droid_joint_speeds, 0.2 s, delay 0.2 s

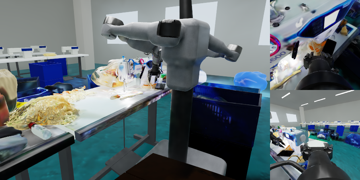R joints -117 45 98 86 52 -6 -75, 302 -561 204, 83 49 -27, 50 -87 -2, 88. L joints 146 83 -100 -126 -141 2 -68, 286 -137 52, 35 -31 -88, -66 -75 0, 40. Camera -383 1030 362, 56 -78 -27, -81 -58 0

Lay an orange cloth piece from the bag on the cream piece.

[0.00, 0.00, 0.00, 0.00, 0.00, 0.00, 0.00, 0.00, 0.00, 0.00, -0.01, 0.00, -0.01, 0.01, 0.00, 0.55]
